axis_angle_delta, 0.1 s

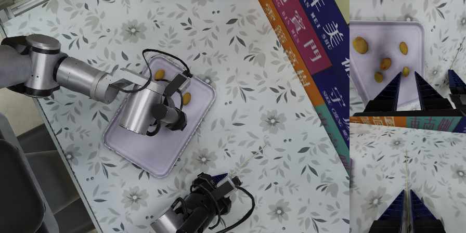R 443 -240 11, 70 16 -70, 22 -98 0, 18. L 384 -18 50, 24 -15 -96, 46 -85 25, 40. Camera 352 -67 1307, 3 4 -100, 89 -45 1

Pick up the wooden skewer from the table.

right position: 0.0 0.0 -0.2; rotation: 0.02 0.87 -0.49 0.1; gripper: 0.0
left position: -0.1 0.0 -1.4; rotation: 0.08 -0.06 -0.99 1.1; gripper: 3.3
